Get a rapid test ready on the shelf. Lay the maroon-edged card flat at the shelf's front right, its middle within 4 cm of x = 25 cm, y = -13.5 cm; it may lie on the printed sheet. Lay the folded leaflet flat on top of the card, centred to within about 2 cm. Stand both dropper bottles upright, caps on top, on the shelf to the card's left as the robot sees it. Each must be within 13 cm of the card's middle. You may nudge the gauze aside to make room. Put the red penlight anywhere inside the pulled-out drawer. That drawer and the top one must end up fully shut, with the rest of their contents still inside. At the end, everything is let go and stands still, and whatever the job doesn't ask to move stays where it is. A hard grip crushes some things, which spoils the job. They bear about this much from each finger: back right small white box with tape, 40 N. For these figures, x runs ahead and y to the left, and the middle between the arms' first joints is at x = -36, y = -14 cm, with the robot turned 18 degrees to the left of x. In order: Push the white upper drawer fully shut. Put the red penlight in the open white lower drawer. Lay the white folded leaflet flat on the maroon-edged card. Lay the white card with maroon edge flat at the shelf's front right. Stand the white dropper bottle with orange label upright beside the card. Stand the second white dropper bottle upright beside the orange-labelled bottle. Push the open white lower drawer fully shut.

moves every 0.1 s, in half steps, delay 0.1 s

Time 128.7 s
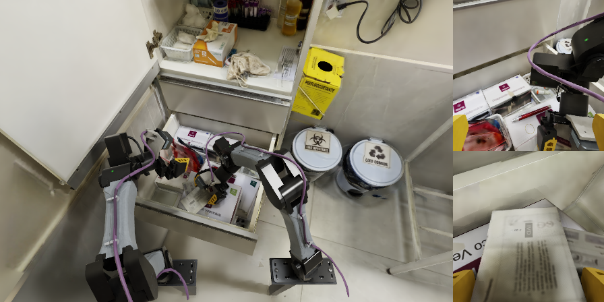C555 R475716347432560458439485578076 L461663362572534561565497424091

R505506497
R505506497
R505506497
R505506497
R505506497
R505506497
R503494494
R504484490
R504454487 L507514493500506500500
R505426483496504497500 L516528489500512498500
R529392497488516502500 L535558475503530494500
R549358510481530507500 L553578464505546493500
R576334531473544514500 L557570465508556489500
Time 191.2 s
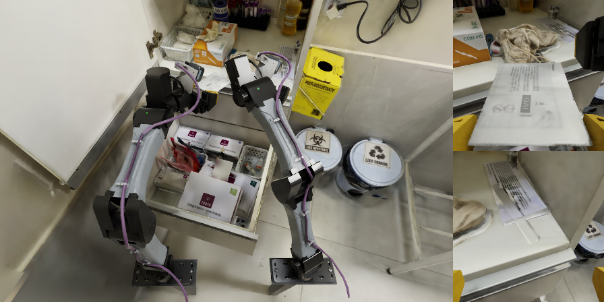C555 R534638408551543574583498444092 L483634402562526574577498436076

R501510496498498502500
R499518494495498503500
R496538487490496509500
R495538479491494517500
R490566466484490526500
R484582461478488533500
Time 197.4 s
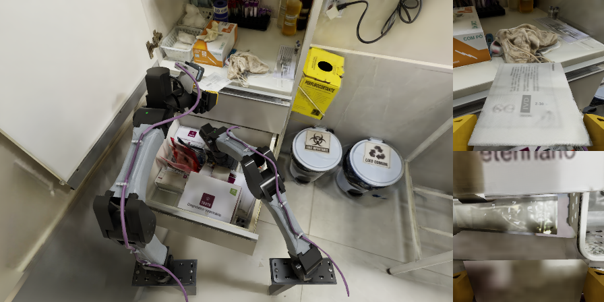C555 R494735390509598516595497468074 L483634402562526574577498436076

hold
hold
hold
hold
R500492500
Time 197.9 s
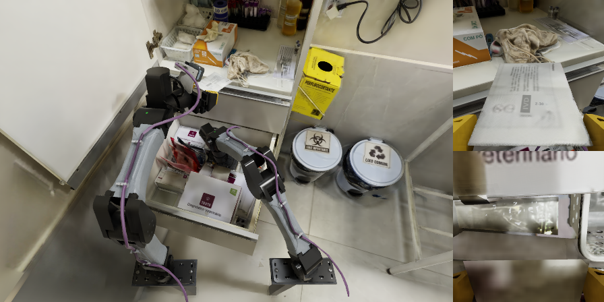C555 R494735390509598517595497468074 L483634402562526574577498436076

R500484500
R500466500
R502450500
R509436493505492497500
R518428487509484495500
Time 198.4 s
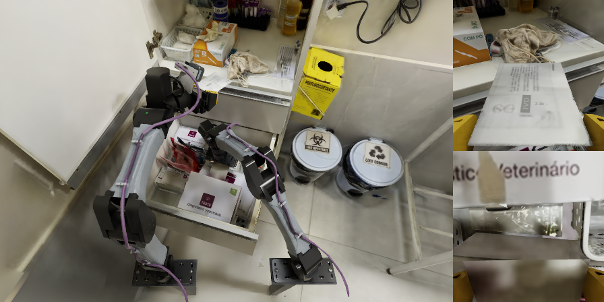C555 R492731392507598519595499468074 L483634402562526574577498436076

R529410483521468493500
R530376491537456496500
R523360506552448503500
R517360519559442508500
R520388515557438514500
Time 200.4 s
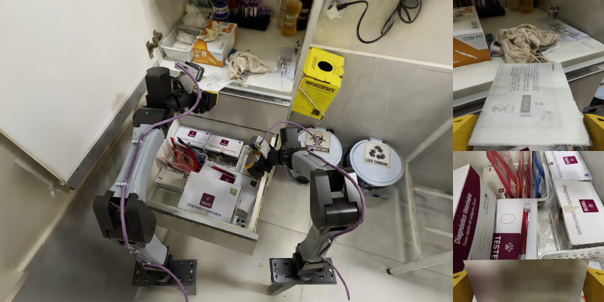C555 R519704376423558528537504593074 L483634402562526574577498436076

R490478486506486511500
R492480488505490509500
R493480491503492509500
R495480491503494509500
R495480493503496509500
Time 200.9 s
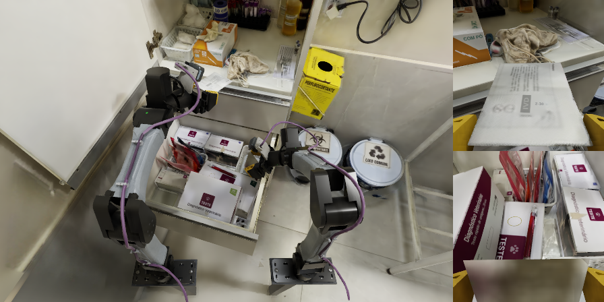C555 R518703374420554524530502595074 L483634402562526574577498436076

R497484495
R498488498
R500490498
R502492500
R502492500
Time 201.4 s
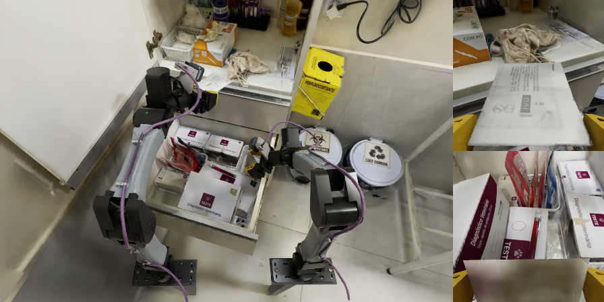C555 R518702374417552523528503596074 L483634402562526574577498436076

R500494500
R500494500
R500494500
hold
hold
hold
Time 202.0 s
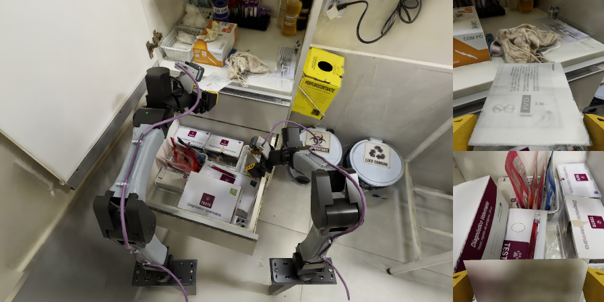C555 R518700374417551523528502596074 L483634402562526574577498436076

hold
R511504496498500498500
R523504494
R532504489497500495500
R535502484
R534500481497498495500
R532498481499496496500
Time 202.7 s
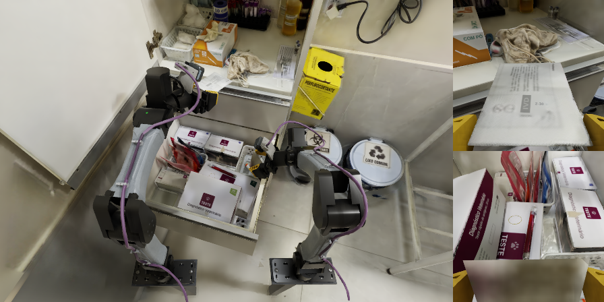C555 R523701373418552525530502595074 L483634402562526574577498436076

R536500482497496491500
R538504482496498489500
R529506485494498489500
R527508486494498487500
R524508488492498485500
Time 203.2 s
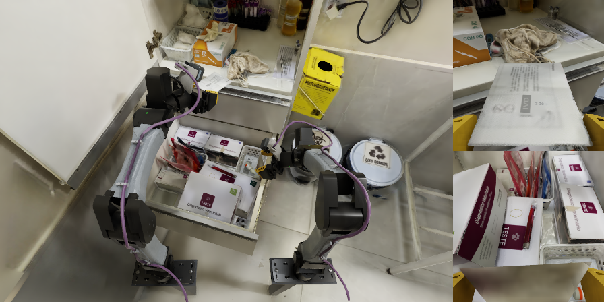C555 R528700372419553524529501596074 L483634402562526574577498436076

R526508488493500483500
R528510489493500481500
R529512487493500481500
R531512487491500480500
R526512488493500483500
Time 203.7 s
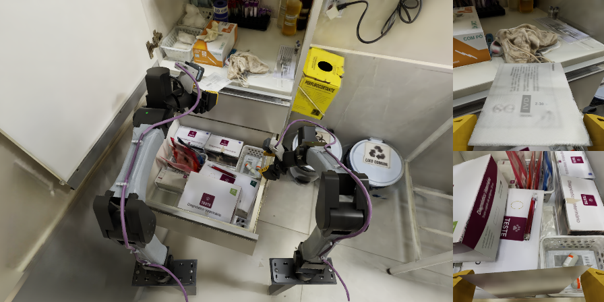C555 R531699370422558523529501596074 L483634402562526574577498436076

R522510491492500485500
R515510492494500487500
R513510494494500489500
R511510494495500491500
R511508494495500491500
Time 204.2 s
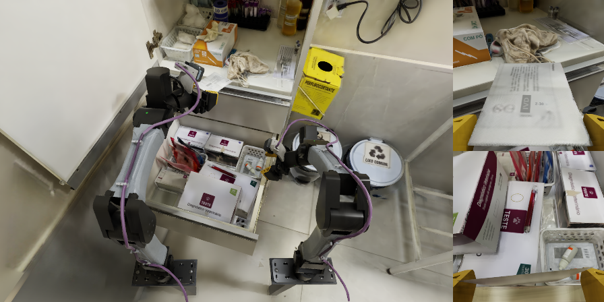C555 R533700370424561522529501596074 L483634402562526574577498436076

R509506495495500493500
R507506497497500495500
R505506497
R502506498
R500504498
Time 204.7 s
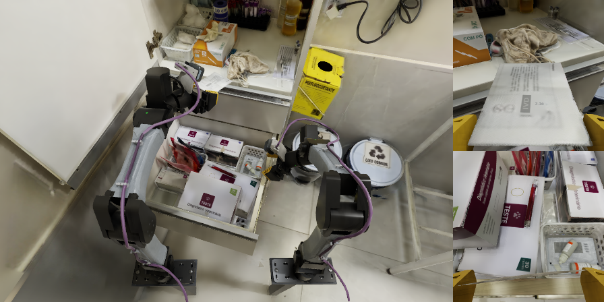C555 R534700369426564521529501596074 L483634402562526574577498436076

hold
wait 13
R484488501501498504500
R469474503501496508500
R455460503502494512500
R444448505503492517500
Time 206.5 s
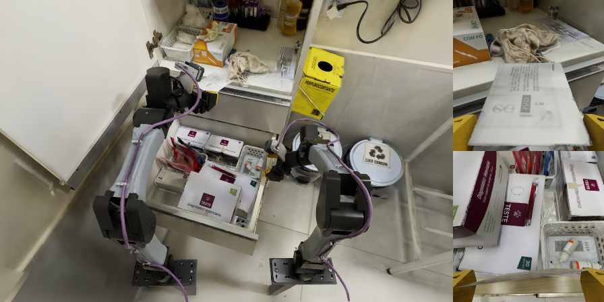C555 R534700369426564520528502596074 L483634402562526574577498436076

R435440501507490517500
R431436501511488518500
R421442487515482519500
R415444477519478517500
R409452464521474518500
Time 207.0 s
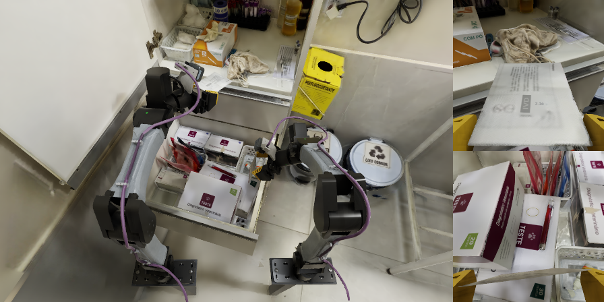C555 R522696367420558514520504598074 L483634402562526574577498436076

R406466454519472517500
R407476450517472517500
R409476450519472517500
R409476450519472517500
R409474450519472517500
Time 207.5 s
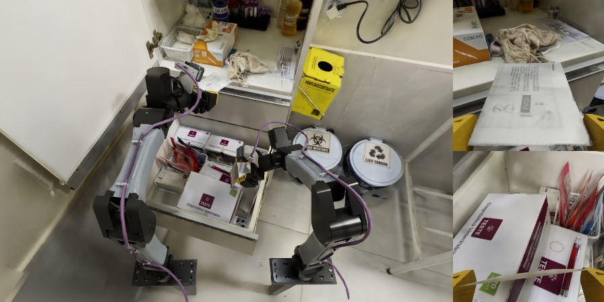C555 R505694358414551503501496600074 L483634402562526574577498436076

R409472452521472518500
R409470452521472518500
R409472452521472518500
R410474454521474518500
R417492464515480517500
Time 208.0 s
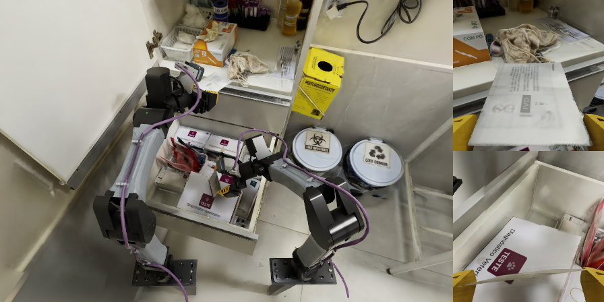C555 R488693347412546490481486597074 L483634402562526574577498436076

R423510475512486514500
R433528489507494509500
R441540498503498507500
R450542506
R458542511506504501500
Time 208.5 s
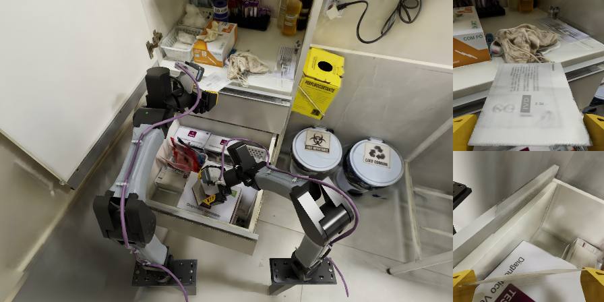C555 R475697341411541482473481594074 L483634402562527574577498436076

R479536517507506497500
R499530520509506495500
R512526522507508493500
R521530522508506491500
R529538523508506489500
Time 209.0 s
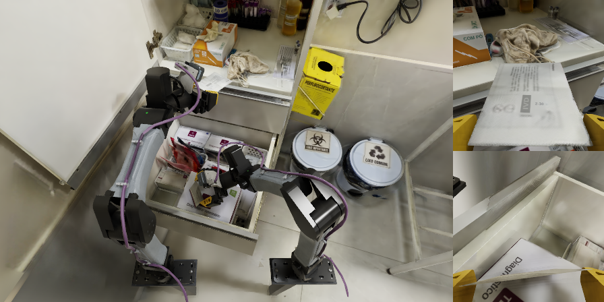C555 R473701342411542483473481594074 L483634402562527574577498436076

R533546524507508485500
R533554522505508483500
R531560519505506481500
R529566519505506481500
R529566519503506480500
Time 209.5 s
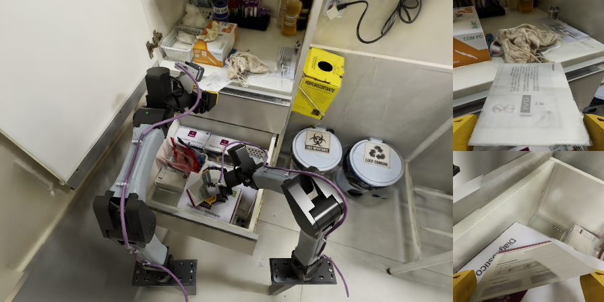C555 R478705346413547486474479594073 L483634402562527574577498436076

R524560516502506486500
R522556516502504488500
R516544511501504492500
R511532508503502494500
R507520505505502495500
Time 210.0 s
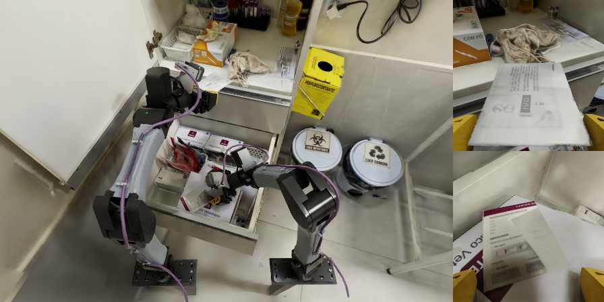C555 R481713348415552487474481595073 L483634402562527574577498436076

R505516507505502497500
R505516507503502496500
R505516507
R503514507
R501510504
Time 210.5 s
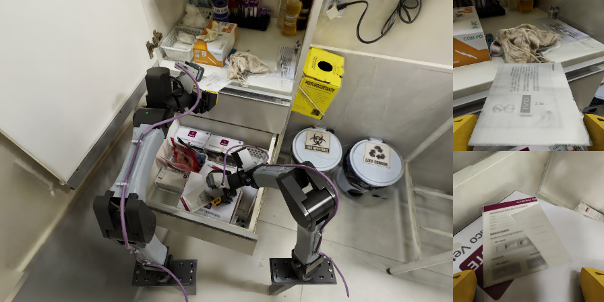C555 R482715348416553488474480594073 L483634402562527574577498436076

R499504504
hold
hold
hold
hold
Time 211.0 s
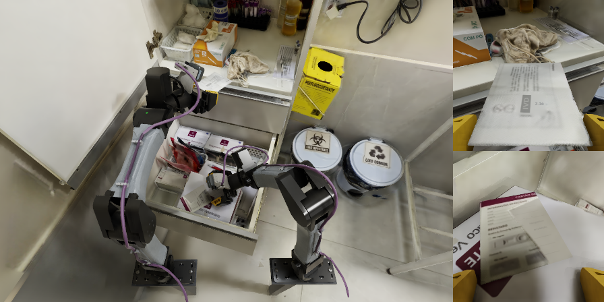C555 R482716348416553489474480594073 L483634402562527574577498436076

hold
R500490498500500500514 L500500500500500500507
R501478496500500500509
R493480491498492498509
R484480487499482494500
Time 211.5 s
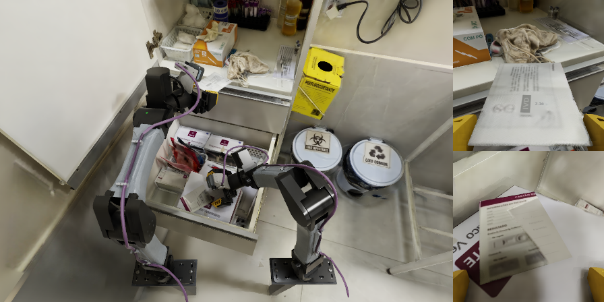C555 R482716349416553489474479594085 L483634402562527574577498436076

R476480484499474494506
R471486481497470491500
R469500466491466490500
R469504456489462490500
R478508462489470492500
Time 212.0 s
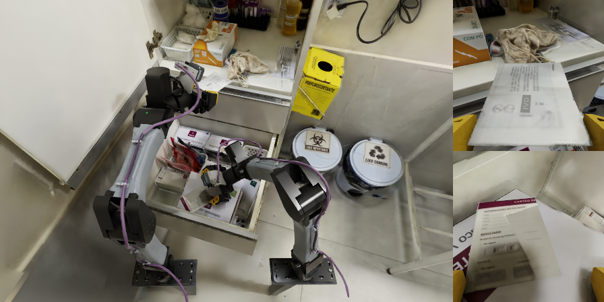C555 R478714350421557480462478590090 L483634402562527574577498436076

R485512467491478494500
R495516471490486496500
R496522477490490496500
R496522477491492494500
R497520479493492493500
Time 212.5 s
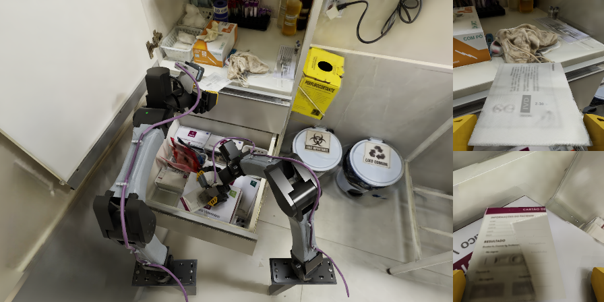C555 R475715349422557473454479586090 L483634402562527574577498436076

R499518482495494493495
R499518482495494491495
R499518484495494491494
R499518484495494491494
R498516488497496493494
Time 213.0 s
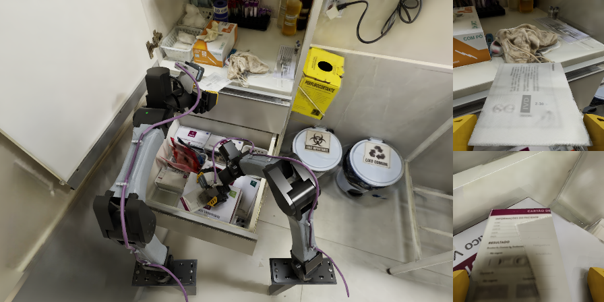C555 R475716348423556470453481586084 L483634402562527574577498436076

R498514489499496494494
R497514491501496494494
R497514491501498494494
R497512493501498494494
R497512495501498494494
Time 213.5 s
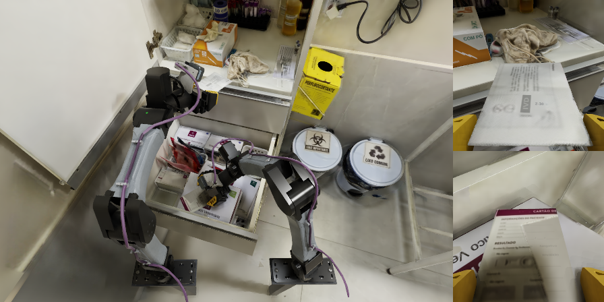C555 R476716346424556469452483586074 L483634402562527574577498436076

R498512498501498496494
R498512498501498496494
R501512496501498496494
R501512494501498494494
R501512494
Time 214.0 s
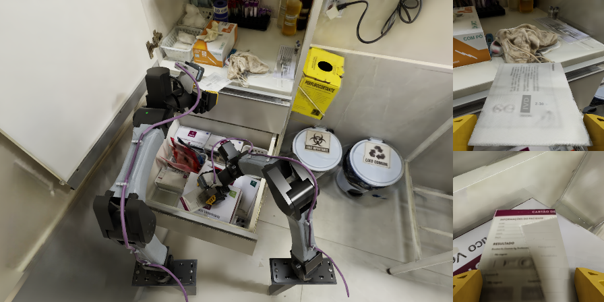C555 R475716347424556468452482586064 L483634402562527574577498436076

R503512496
R502512498
R502512498
R502512498
R502512498
R502512498
R502512498
R502512498
R502512498
R502512498
R502512498
R502512498
R503504496
R501496494
R501488492
R500482490
R502482490501502494516
R502482490501502492516
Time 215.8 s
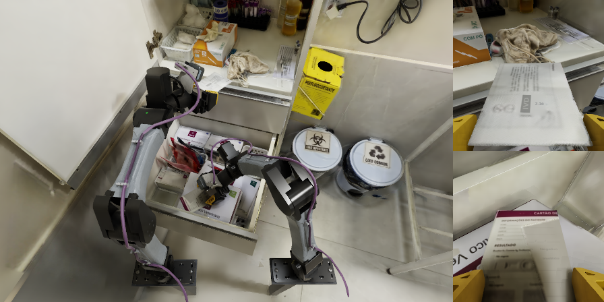C555 R475716346424556468451482585061 L483634402562527574577498436076

R506482491501502492525
R507482493501504492517
R507480493501504494509
R505476493
R507482495
